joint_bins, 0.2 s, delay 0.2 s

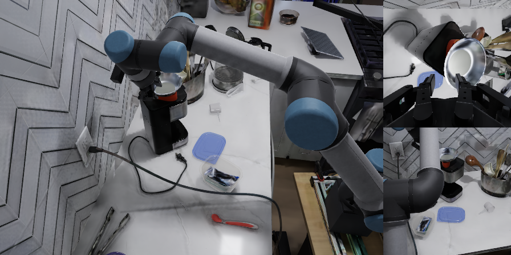R joints -187 -46 32 -72 -121 3, 756 -80 351, -12 -50 -86, -13 -85 52, 36. Camera 500 686 976, 12 -69 -71, -99 -17 -1

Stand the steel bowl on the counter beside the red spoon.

126 126 137 120 128 126 107
